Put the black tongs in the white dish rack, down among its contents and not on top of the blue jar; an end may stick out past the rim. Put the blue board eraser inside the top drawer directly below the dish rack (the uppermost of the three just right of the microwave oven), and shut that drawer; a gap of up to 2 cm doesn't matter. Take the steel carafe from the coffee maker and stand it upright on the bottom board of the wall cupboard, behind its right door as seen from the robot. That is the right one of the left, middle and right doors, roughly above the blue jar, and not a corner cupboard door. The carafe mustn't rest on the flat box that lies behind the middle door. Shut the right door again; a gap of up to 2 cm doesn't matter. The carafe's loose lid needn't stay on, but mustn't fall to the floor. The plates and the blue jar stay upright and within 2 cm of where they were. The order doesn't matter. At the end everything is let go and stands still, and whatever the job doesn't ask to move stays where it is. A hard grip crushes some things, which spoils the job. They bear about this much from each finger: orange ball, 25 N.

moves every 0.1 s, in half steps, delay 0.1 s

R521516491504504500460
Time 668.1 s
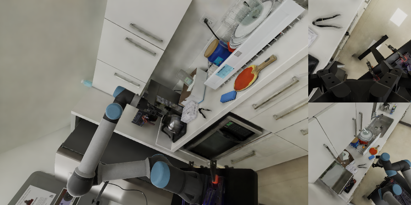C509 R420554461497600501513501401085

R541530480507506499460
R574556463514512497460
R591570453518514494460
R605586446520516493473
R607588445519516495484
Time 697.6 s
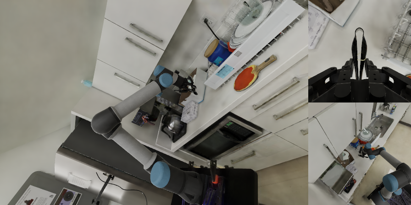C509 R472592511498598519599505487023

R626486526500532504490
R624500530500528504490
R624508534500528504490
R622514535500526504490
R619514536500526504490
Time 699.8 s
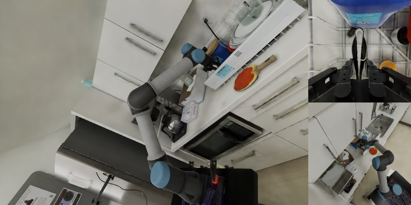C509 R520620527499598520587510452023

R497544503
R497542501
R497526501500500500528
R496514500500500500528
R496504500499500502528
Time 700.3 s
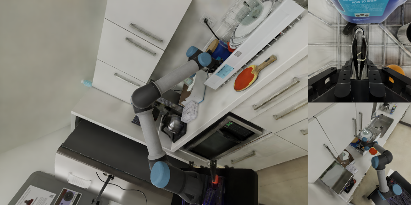C509 R520628527499598520587510452028

R497502501499500502517
R497502501500500500505
hold
hold
hold
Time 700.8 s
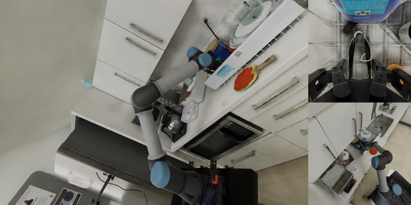C509 R520629527499598520587511452050

hold
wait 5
R502474496
R501452492
R500424485
R501414481
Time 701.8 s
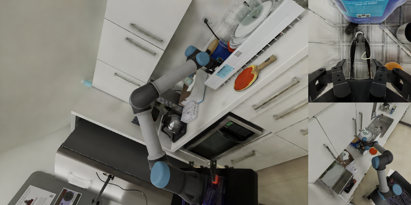C509 R519624526499598520587511452050

R497392475
R494378474
R483366469505504493500
R474366468509510489500
R456368465517516481500
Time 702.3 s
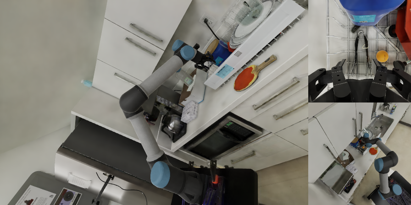C509 R516596520503597522586509451050

R447370467521520476500
R437372465524524473500
R437372465524524473500
R440372467525524471500
R444370468525524471500
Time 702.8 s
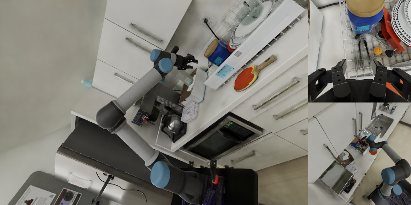C509 R503566513527589536578502437050

R454366476526526470500
R458364482526524468500
R470362494525524465474
R477366499525524465474
R490366509525524465477
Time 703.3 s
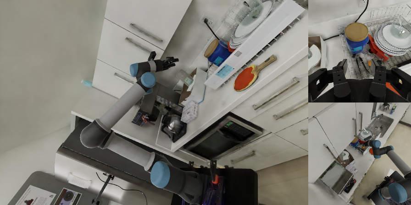C509 R494535510556569545564498423032

R496368514525522465493
R507366520525522465500
R512366524523522464500
R513372525523520466500
R513380525522520468500
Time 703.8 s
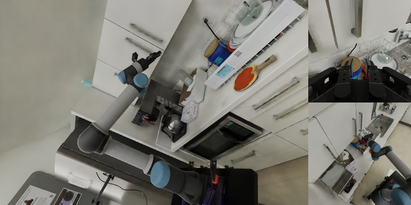C509 R495504515580541544549498413024

R511408520517516475500
R511432515513512479500
R508470508506506492500
R505490504
R504504502
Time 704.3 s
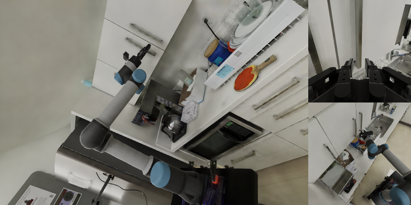C509 R497490517588526540541500409024

R502504501
R502504501
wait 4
R518506508
R534510516
R549514523
R551514523
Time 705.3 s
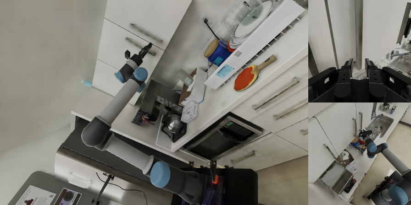C509 R501491519588526540541500409024

R544512518
R533508514
R524504510
R520504508
R518504508
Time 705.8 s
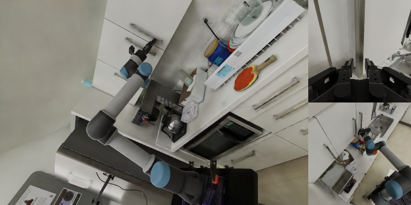C509 R509494523588526540541500409024

R519504506
R514500504
R506500500
hold
hold
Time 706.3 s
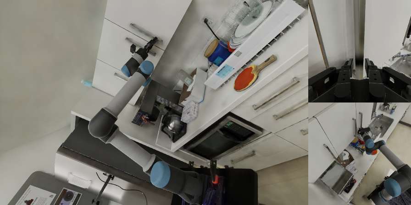C509 R511495524588526540541500409024

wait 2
R500498489500496500500
R500498480500494500500
R496498468499490502500
R491498464499488502500
R487496449497484503500
R486496440497480503500
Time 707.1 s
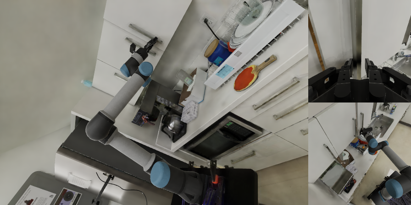C509 R511495519585528546547500412024

R486496429496478505500
R489496426498476506500
R493496423496476505500
R495496422496476505500
R499498424496476505500
